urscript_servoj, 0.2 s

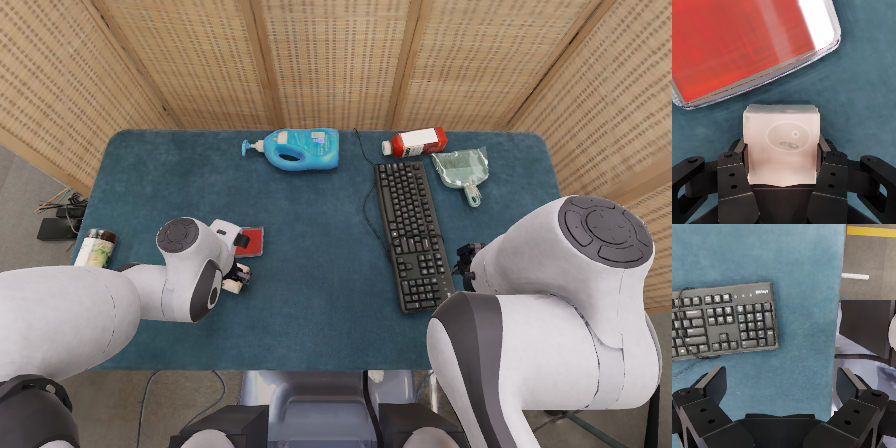R joints -1 -41 0 -155 -1 112 45, 322 -256 295, -2 -2 -100, -100 0 2, 85. L joints 1 14 -3 -151 2 165 -29, 422 228 17, 0 0 -100, -35 -94 0, 46. Camera 242 -33 864, 36 -1 -93, -1 -100 1
servoj([-0.0095, -0.7106, -0.0007, -2.6979, -0.0191, 1.9619, 0.7786]) # right
rq_move(0) # right
servoj([0.0178, 0.2495, -0.0576, -2.6354, 0.0408, 2.8849, -0.5070]) # left
rq_move(118) # left

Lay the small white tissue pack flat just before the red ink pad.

servoj([0.0174, 0.2498, -0.0573, -2.6354, 0.0411, 2.8858, -0.5071]) # left
rq_move(40) # left
